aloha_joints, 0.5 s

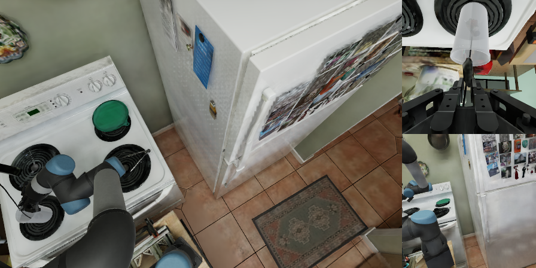R joints -101 -75 120 -148 -35 103, -230 571 199, -78 28 -56, -32 -95 -4, 10. Camera 152 13 1058, 30 28 -91, 67 -74 0
[-1.767, -1.307, 2.095, -2.577, -0.606, 1.793, 0.12]

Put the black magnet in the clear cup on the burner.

[-1.743, -1.270, 2.068, -2.564, -0.573, 1.808, 0.00]
